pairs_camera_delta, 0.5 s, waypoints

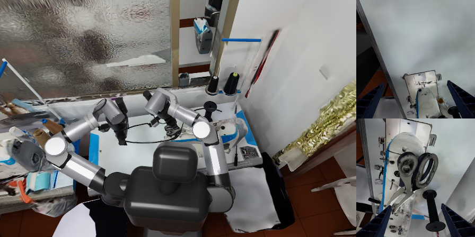R -26 26 1210, 20 43 88, -40 -78 48, 80. L -295 103 1175, -1 50 87, -1 -87 50, 103. Camera 1369, 1 -52 -86

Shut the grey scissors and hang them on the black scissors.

R: position x=-1 y=-1 z=-3 rotation rx=+0.0 ry=-0.1 rz=+0.1 grip=+1 | L: position x=-1 y=+0 z=+0 rotation rx=-0.2 ry=-0.1 rz=-0.1 grip=+1
